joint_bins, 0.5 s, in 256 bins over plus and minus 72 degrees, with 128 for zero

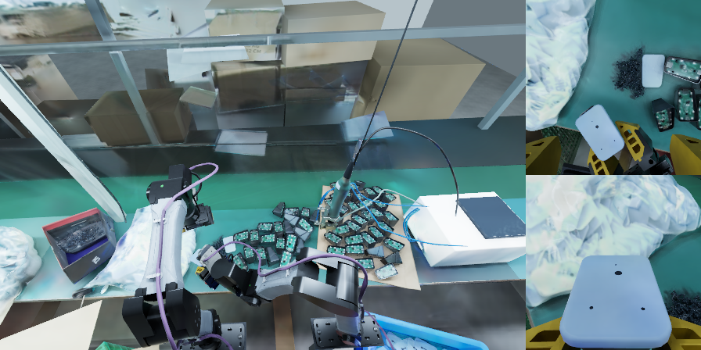R joints 71 107 49 33 16 9, 202 239 98, 55 73 -40, 80 -61 -2, 38. L joints 7 83 88 -83 -1 -8, 272 250 232, 21 5 -98, 26 -96 1, 65. Camera -100 35 852, 68 -1 -73, -4 -100 -2

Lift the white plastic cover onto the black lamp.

129 148 130 144 127 128 69 128 128 128 128 128 127 181
